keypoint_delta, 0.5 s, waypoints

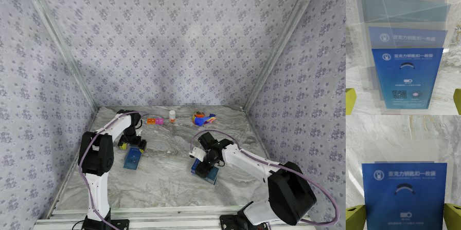R 168 754 328, -18 98 10, 52 1 85, 75. L -216 755 429, -3 98 -17, 99 0 -16, 92. Camera 811, 1 73 68, 100 -1 0

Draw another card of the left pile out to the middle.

R499501498506501514497499496 L501503499502500494493499495
